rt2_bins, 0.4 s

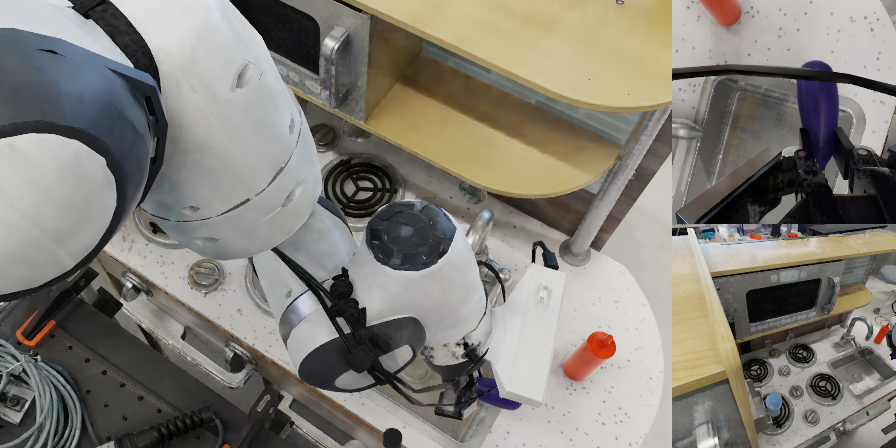R 534 -272 93, 14 -28 -95, -95 -32 -5, 21. Camera 222 -305 911, 41 30 -86, 59 -81 0

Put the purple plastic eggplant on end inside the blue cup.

0 120 164 132 154 132 120 255
